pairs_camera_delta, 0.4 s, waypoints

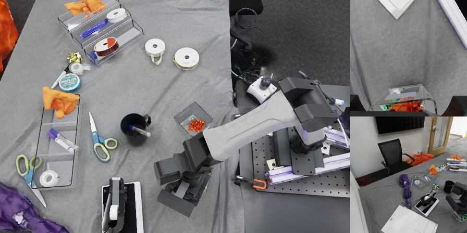R 50 194 816, -8 63 78, -89 -39 22, 46. Camera 886, 1 -45 -89

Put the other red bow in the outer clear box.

position x=+1 y=-31 z=-57 rotation rx=-3.1 ry=-7.9 rz=+4.4 grip=-2
